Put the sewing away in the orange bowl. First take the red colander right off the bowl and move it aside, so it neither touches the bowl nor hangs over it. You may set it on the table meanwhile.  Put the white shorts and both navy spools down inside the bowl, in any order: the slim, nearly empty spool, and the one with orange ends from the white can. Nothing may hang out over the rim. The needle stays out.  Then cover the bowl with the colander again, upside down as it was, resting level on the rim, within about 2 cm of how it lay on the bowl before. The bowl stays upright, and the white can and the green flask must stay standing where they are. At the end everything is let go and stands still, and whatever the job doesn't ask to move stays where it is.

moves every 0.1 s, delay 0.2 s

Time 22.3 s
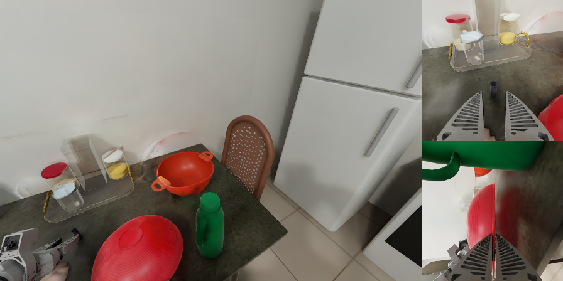C533 R467652298422518559514598489003e550585182 L374655331483564575597497524047e413581188 E500533

L495510519
L496507515
L497505510
L498504508
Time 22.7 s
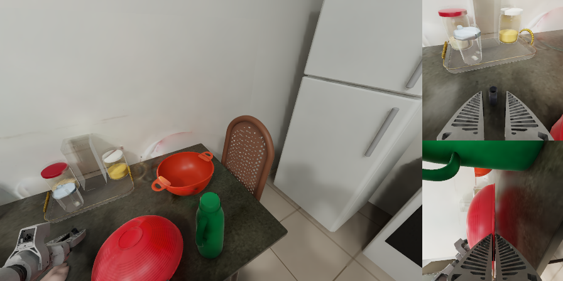C533 R467652298422518559514598489003e550585182 L372660339483564575597497524046e411585196 E500533

L499502505500500500495
L499499503500500500495
L499500501500500500490
L500501500500500500490
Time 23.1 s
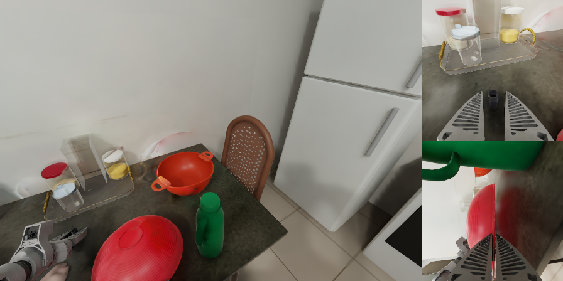C533 R467652298422518559514598489003e550585182 L371662341483563575597497524043e410586198 E500533

L500500500500500500490
L500500500500500500490
L500500500500500500490
L500500500500500500490
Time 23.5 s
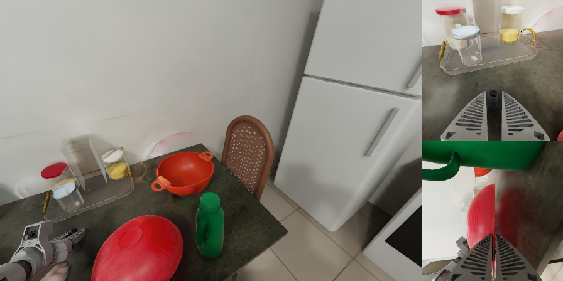C533 R467652298422518559514598489003e550585182 L371662341483564575597497524027e410586198 E500533

L500500500500500500490
L500500500500500500491
L500500500500500500495
L500493500500500500495
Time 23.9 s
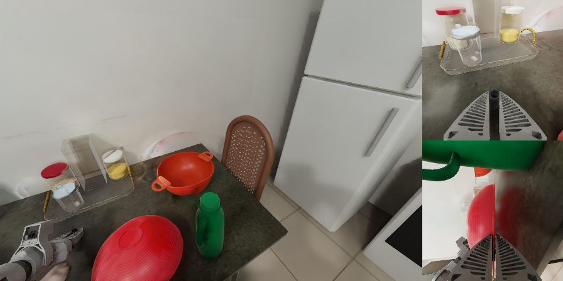C533 R467652298422518559514598489003e550585182 L371662341483564575597497524018e410586198 E500533

L500486500500500500495
L504476503500501500505
L508470505
L521472519501503498500
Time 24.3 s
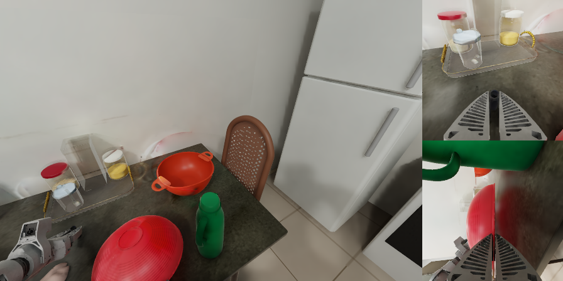C533 R467652298422518559514598489003e550585182 L371658342483563576597498523018e409586199 E500533

L533476533501505497500
L542476542501507497500
L546475546502507497500
L548474547502507497500
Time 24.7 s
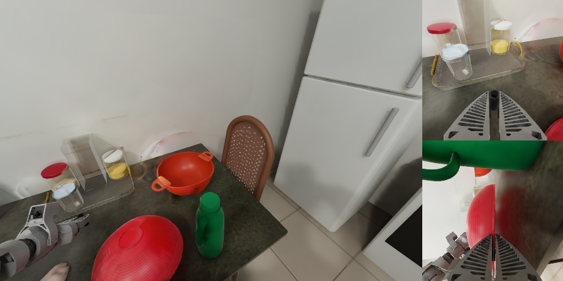C533 R467652298422518559514598489003e550585182 L380648350488564576598495519018e407588204 E500533

L548473547502508497500
L548473547501508497500
L549474546500507497500
L549473545500507497500e494502555
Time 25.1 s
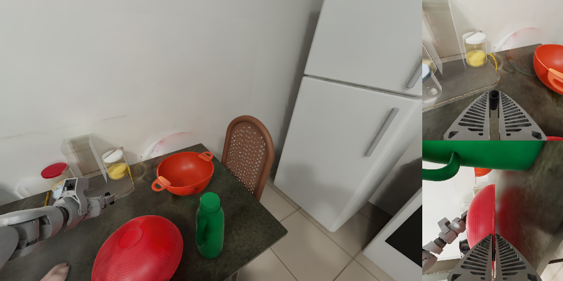C533 R467652298422518559514598489003e550585182 L400639368499563578599491508018e405593221 E500533

L550473545500507497500e494497556
L547477543499507498500
L551479543498507497500
L553486542495507497500
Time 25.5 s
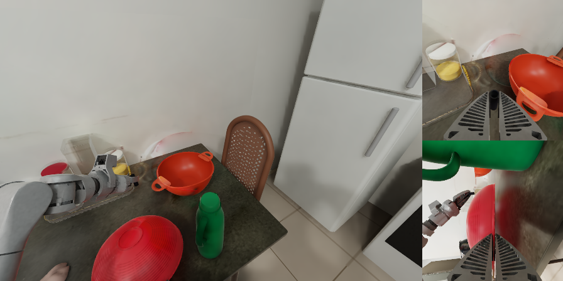C533 R467652298422518559514598489003e550585182 L418632382508564577599487500018e404595240 E500533

L550492541493506498500e496473566
L540500536491504500500
L534505533490502500500
L531513526488501501500
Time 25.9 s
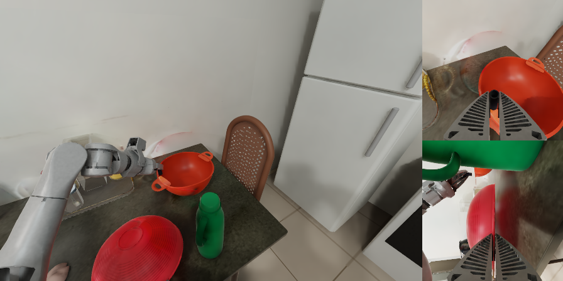C533 R467652298422518559514598489003e550585182 L443630399519571568598483490018e405588268 E500533

L528518521488501502500
L524522516487499503500
L524526513487498504500
L525530508488497505500e528471540
